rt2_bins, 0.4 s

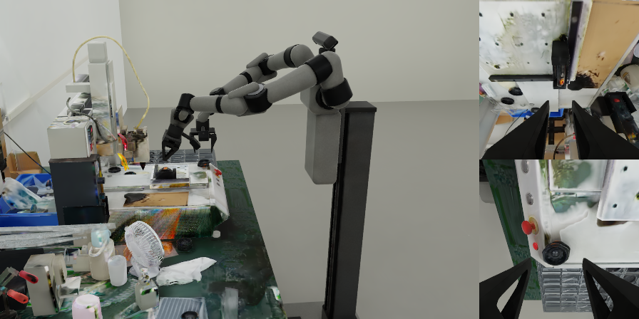R 433 -250 231, 0 0 -100, 100 0 0, 67. L 585 -43 281, 39 1 -92, 0 100 1, 30. Camera 496 1797 933, -10 -93 -34, -99 11 0

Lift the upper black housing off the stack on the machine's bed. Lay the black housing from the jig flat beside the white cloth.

0 128 128 128 128 128 128 62 128 128 128 128 128 128 172
